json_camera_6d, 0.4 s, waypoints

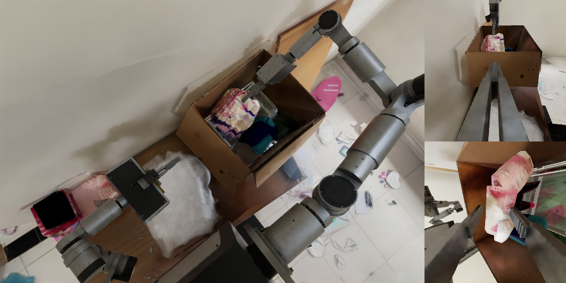R 123 -149 747, -61 57 55, 51 -25 82, 41. L -106 57 636, 66 -52 55, 68 73 -12, 0. Camera 1114, 0 -17 -98
{"right": {"position": [0.123, -0.149, 0.747], "rotation": [-0.605, -0.784, 0.138, 0.512, -0.251, 0.822], "gripper": 0.041}, "left": {"position": [-0.106, 0.057, 0.636], "rotation": [0.339, -0.446, -0.828, 0.675, 0.728, -0.116], "gripper": 0.000}}

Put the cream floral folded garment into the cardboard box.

{"right": {"position": [0.123, -0.149, 0.748], "rotation": [-0.604, -0.786, 0.136, 0.515, -0.253, 0.819], "gripper": 0.065}, "left": {"position": [-0.107, 0.057, 0.636], "rotation": [0.340, -0.447, -0.828, 0.675, 0.728, -0.116], "gripper": 0.000}}
